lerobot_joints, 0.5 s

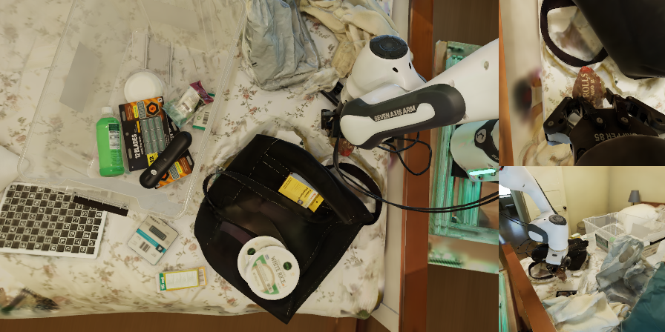R joints 27 15 -24 -153 58 154 35, 373 17 79, -1 26 -97, 100 7 0, 54. Camera 582 269 1038, 2 -13 -99, -99 -16 0
{"j1.pos": 27.4, "j2.pos": 15.4, "j3.pos": -24.3, "j4.pos": -153.4, "j5.pos": 58.3, "j6.pos": 154.4, "j7.pos": 34.5, "grip.pos": 61}

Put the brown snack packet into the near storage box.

{"j1.pos": 29.3, "j2.pos": 10.2, "j3.pos": -28.7, "j4.pos": -154.4, "j5.pos": 48.3, "j6.pos": 153.1, "j7.pos": 45.1, "grip.pos": 16}
